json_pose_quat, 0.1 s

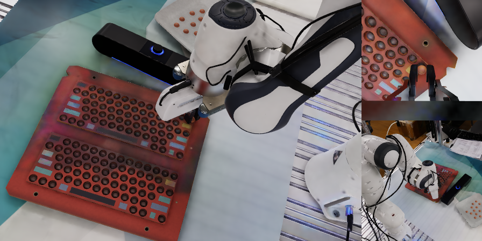R 368 -8 38, -1 0 -100, -66 -75 1, 14. Camera 385 415 733, 1 -50 -87, -93 -31 18
{"arm": {"position": [0.368, -0.008, 0.038], "rotation": [0.001, 0.936, -0.352, -0.007], "gripper": 0.014}}

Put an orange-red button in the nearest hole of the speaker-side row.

{"arm": {"position": [0.371, -0.008, 0.031], "rotation": [-0.001, 0.936, -0.351, -0.002], "gripper": 0.009}}
